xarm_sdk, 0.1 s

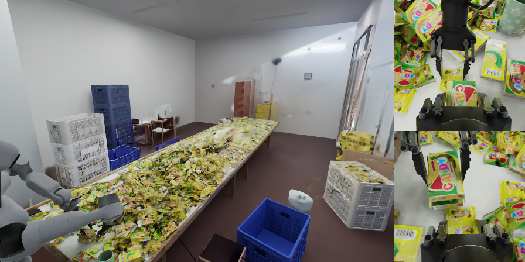R 440 5 11, -12 52 -85, 97 22 0, 52. L 400 53 68, 18 -49 -85, -94 -34 0, 55. Camera -165 -1129 1059, 83 50 -26, 52 -86 0
right.set_servo_cartesian([440.2, 5.4, 11.5, 179.7, -32.2, 103.1])
right.set_gripper_position(501)
left.set_servo_cartesian([400.5, 52.9, 67.9, 179.9, -31.5, -69.9])
left.set_gripper_position(531)

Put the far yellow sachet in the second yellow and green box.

right.set_servo_cartesian([439.6, 3.7, 11.5, 179.7, -32.2, 103.3])
right.set_gripper_position(98)
left.set_servo_cartesian([400.6, 53.1, 67.7, 180.0, -31.6, -70.0])
left.set_gripper_position(129)
